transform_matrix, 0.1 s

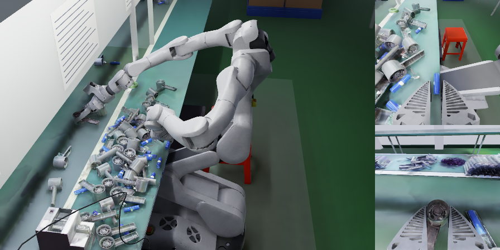R 569 -84 55, 75 8 -66, 9 -100 -2, 57. L 79 49 46, -3 -61 -79, -100 4 1, 29. Base. Camera -227 1626 1234, 11 -82 -56, -99 -13 0
right matrix: 0.657 0.089 0.749 0.569 0.047 -0.996 0.077 -0.084 0.752 -0.016 -0.659 0.055; gripper: 0.057
left matrix: -0.024 -0.999 -0.030 0.079 -0.791 0.037 -0.611 0.049 0.612 0.009 -0.791 0.046; gripper: 0.029
base: 0.000 0.000 0.000

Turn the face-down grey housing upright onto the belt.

right matrix: 0.657 0.090 0.749 0.568 0.047 -0.996 0.078 -0.084 0.752 -0.015 -0.658 0.045; gripper: 0.044
left matrix: -0.025 -0.999 -0.030 0.079 -0.790 0.038 -0.612 0.041 0.613 0.009 -0.790 0.031; gripper: 0.030
